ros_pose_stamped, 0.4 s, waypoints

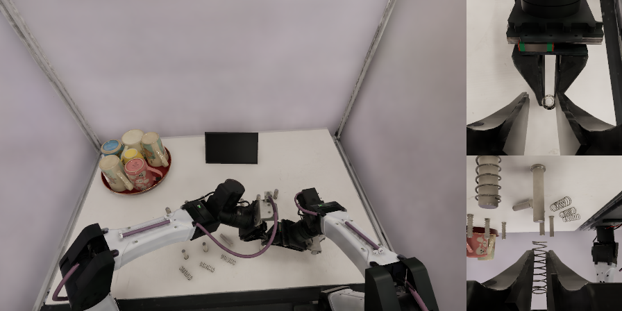R 203 -149 94, 4 58 -81, -100 9 1, 14. L 211 -138 146, -5 -85 -53, -100 7 -1, 29. Camera -105 -46 859, 66 -1 -75, -5 -100 -3
right_pose: {position: {x: 0.2030, y: -0.1485, z: 0.0938}, orientation: {x: -0.643, y: 0.703, z: 0.210, w: 0.222}}
right_gripper: {position: 0.0142}
left_pose: {position: {x: 0.2107, y: -0.1380, z: 0.1459}, orientation: {x: 0.594, y: -0.641, z: 0.336, w: 0.352}}
left_gripper: {position: 0.0293}

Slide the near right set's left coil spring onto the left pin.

right_pose: {position: {x: 0.2037, y: -0.1487, z: 0.0919}, orientation: {x: -0.644, y: 0.701, z: 0.210, w: 0.221}}
right_gripper: {position: 0.0000}
left_pose: {position: {x: 0.2064, y: -0.1330, z: 0.1337}, orientation: {x: 0.598, y: -0.644, z: 0.325, w: 0.349}}
left_gripper: {position: 0.0131}
